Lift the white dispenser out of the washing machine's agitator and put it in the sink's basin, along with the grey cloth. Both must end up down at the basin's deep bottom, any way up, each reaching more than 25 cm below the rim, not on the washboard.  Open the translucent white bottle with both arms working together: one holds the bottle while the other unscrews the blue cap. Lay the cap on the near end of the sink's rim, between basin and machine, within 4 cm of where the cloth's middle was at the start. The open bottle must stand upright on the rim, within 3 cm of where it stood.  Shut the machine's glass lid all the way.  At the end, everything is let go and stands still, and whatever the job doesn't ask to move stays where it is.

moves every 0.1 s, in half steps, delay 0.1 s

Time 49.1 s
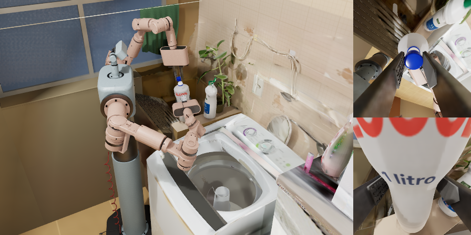C534 R509740652491521597598485512076e509729501 L503706650517598499592484465030e444642699

R543502498501512508490
R561502496503516510490
R567502495502518512490
R567502495502518512490
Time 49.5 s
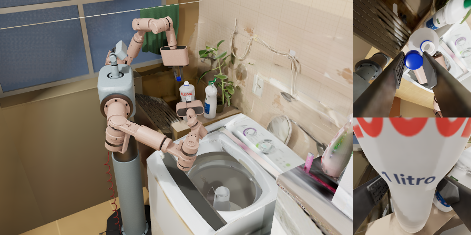C534 R520740652500519598600492502076e509728501 L503706650517598499592484465030e444642699

R563502497503518510490
R559504498501516510490
R543508498501512508490
R527510498501508504490
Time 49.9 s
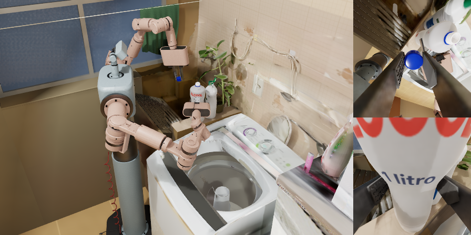C534 R533741651511519598599499489076e508728501 L503706650517598499592484465030e444642699

R510516499
R502520500
R500518500
R500516500
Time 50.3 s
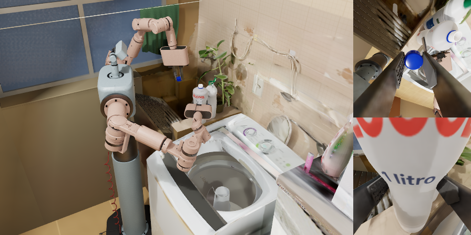C534 R534745650512518598599501488076e508730501 L503706650517598499592484465030e444642699

R500510500500500500514
R500504500500500500508
R498504500498498500505
R498504502
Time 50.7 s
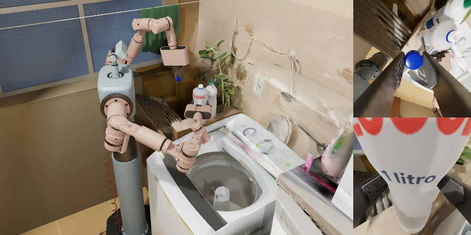C534 R534745651512518598599500488085e508731501 L503706650517598499592484465030e444642699

hold
hold
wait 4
R498498488 L498506498502508500490
R497496475 L499514494502518502490
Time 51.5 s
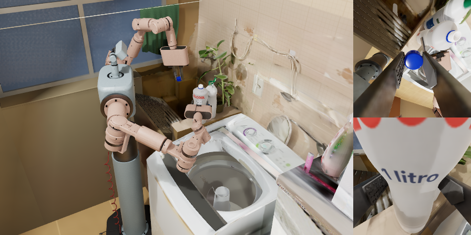C534 R534745650511519598599500489084e507731500 L503706649517598500592484464030e445643700

R497494463 L497532490506540503490e533514521
R496492455 L496548485508560503490e547520527
R497492449 L493560479509572507490
R496490443 L491566477509580507490
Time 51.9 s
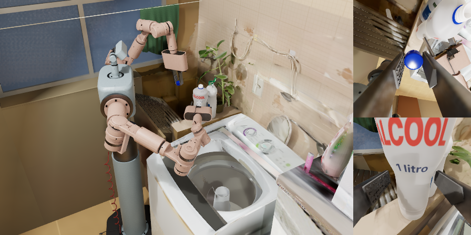C534 R532743640511518598599500489084e503731491 L503717646513599498564490423030e453647703

R497488423 L493570477509582505490
R499486403 L493570479511580506490
R521490396 L495570481511576506490
R537490394 L497574481509576507490
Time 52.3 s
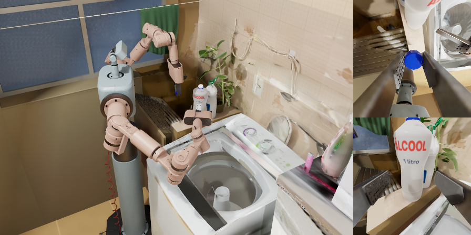C534 R533740622510518598599500490084e494732480 L502731642509600500508499400030e461654703

R539494413 L498588484505550507490
R534496430 L500602484503524508490
R523498455 L502606488501518508490
R514498474 L505610491501516506490
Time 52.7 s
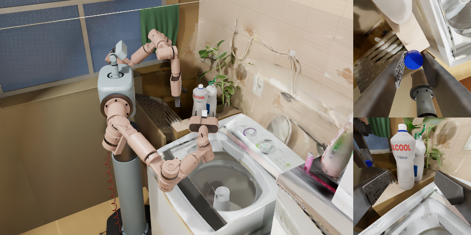C534 R539739610511518598599500489084e489732474 L502748639504600499488500401030e468662702

R508500487 L505598495501514506490
R503500496 L503588494501514506490
L503566496501512506490
L501550496499508504490
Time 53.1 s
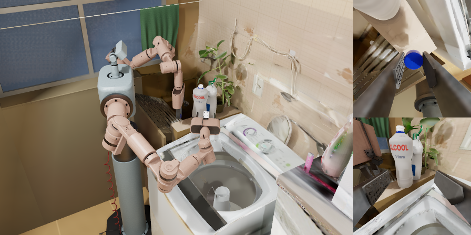C534 R540739608511518598599500489084e488732473 L503766638500600500477500403030e474671701

L500538498
L500526498
Re498510502 L500522500
Re498510502 L500522500
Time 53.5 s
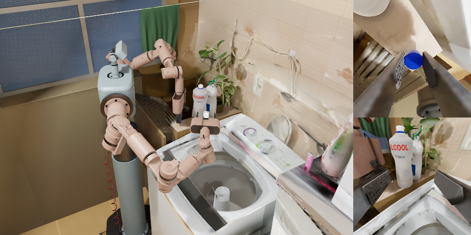C534 R540738608511518598599501489084e488732473 L503773637500600499476499403030e476675700

L500522500
L500518500
L498510500500500500521
L498504500500500500521e506512503
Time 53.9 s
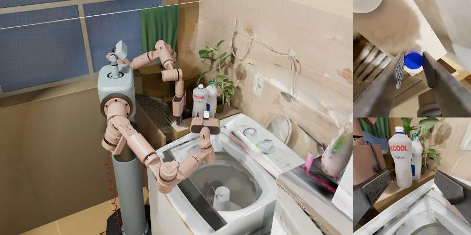C534 R540738608511518598599501488084e488733473 L503775637500600499476499403037e477676700

L500500500500500500512e506510503
hold
hold
hold
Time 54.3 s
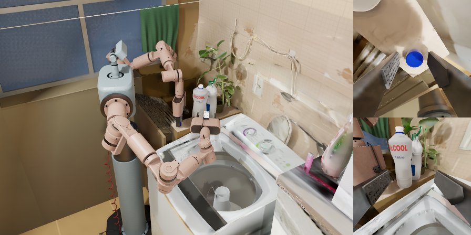C534 R540738608511518598599501488084e488733473 L503776638500600500476500403050e477677700

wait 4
L500490500
L500478500
L498458502500500500532
L498442502500500500532
L491430507500500500510
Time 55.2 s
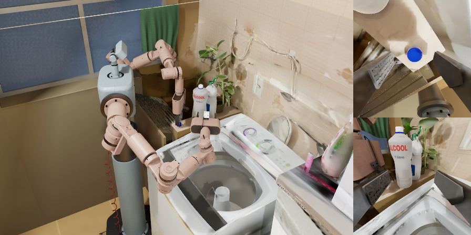C534 R540738608511518598599501488084e488733473 L502767638500600500476500403081e475673701

L482422512
L484430512
L486442510
L491460507
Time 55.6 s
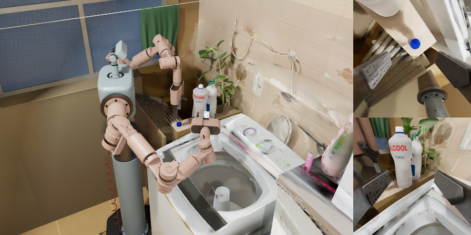C534 R540738608511518598599501488084e488733473 L499755640499600501476500403081e473668703

L495476503
L498490502
hold
hold
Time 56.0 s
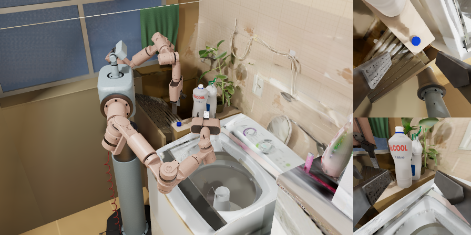C534 R540738608511518598599501488084e488733473 L499752641500600500476500403081e472665704

hold
hold
hold
hold
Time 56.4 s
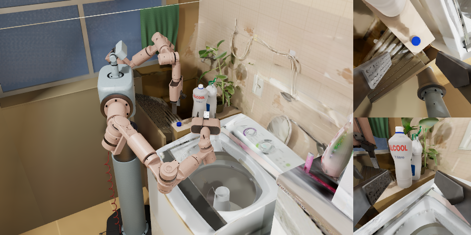C534 R540738608511518598599501488084e488733473 L499752641500600500476500403081e472665704

hold
hold
hold
hold
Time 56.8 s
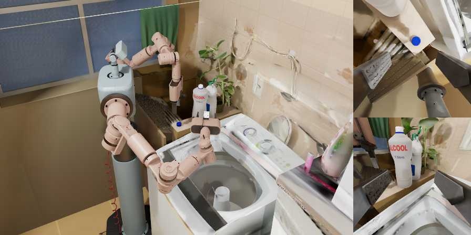C534 R540738608511518598599501488084e488733473 L499752641500600500476500403081e472665704

hold
hold
hold
hold
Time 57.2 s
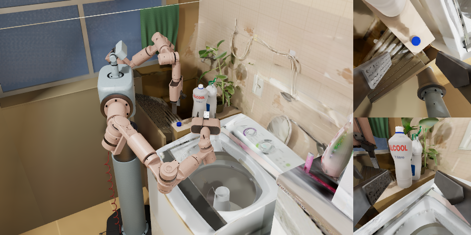C534 R540738608511518598599501488084e488733473 L499752641500600500476500403081e472665704

done
